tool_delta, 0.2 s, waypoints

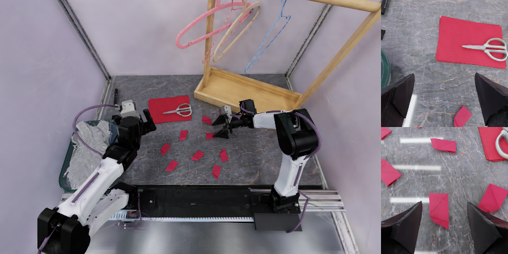R 100 805 441, -96 29 -1, -1 1 100, 63. L -236 675 417, -12 36 92, 97 -14 18, 84. Camera 857, -2 87 49, 100 3 0

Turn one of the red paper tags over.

R483492508501500499499 L501500501500500500500
